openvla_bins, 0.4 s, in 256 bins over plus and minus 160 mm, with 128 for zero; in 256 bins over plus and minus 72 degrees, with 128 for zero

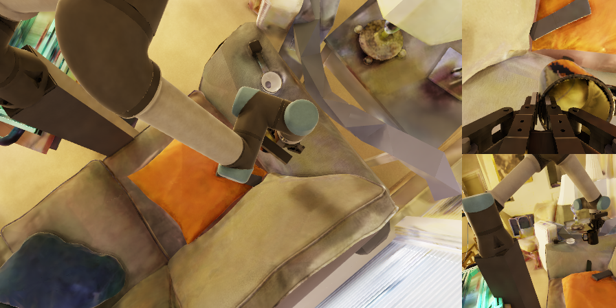R 160 -36 961, 1 17 99, -78 -61 11, 6. Camera 1350, 0 -16 -99

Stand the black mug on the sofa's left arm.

189 95 138 128 129 133 1
